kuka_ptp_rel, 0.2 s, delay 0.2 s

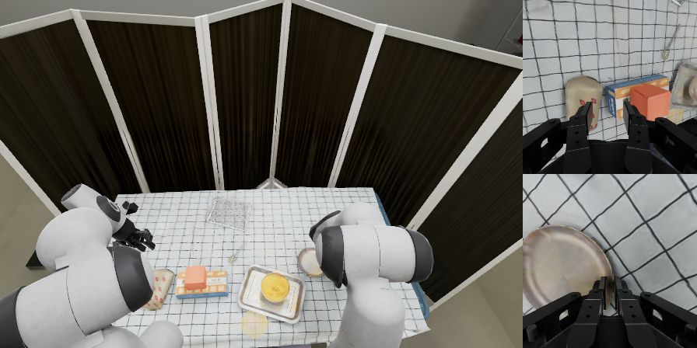R joints 9 16 -16 -149 60 161 -73, 412 -324 23, 12 19 -97, -59 -78 -22, 9. L joints 66 -4 -38 -137 -27 117 1, 416 381 207, -2 -42 -91, -3 -91 42, 36. Camera -102 -3 1133, 69 -3 -72, -1 -100 3

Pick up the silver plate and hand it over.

R: PTP_REL {A1 -0.32, A2 -0.14, A3 0.41, A4 -0.15, A5 0.48, A6 0.26, A7 -0.52}
R: GRIP(0.1)
L: GRIP(35.4)
